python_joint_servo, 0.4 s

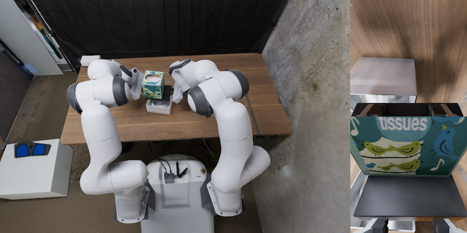R joints 27 31 -9 -114 75 140 -79, 578 -3 112, 10 62 -78, 99 -17 -1, 44. L joints 6 36 -4 -105 -44 122 -3, 609 179 112, -11 -62 -78, 99 -17 0, 43. Camera -188 13 1119, 50 -2 -86, -6 -100 -1
right.servo_j([0.472, 0.549, -0.158, -1.998, 1.317, 2.452, -1.371])
right.gripper.move(0.044)
left.servo_j([0.107, 0.627, -0.073, -1.827, -0.762, 2.134, -0.050])
left.gripper.move(0.043)

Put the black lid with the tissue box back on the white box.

right.servo_j([0.486, 0.488, -0.123, -2.091, 1.399, 2.504, -1.413])
left.servo_j([0.112, 0.571, -0.090, -1.921, -0.773, 2.142, -0.006])
left.gripper.move(0.044)
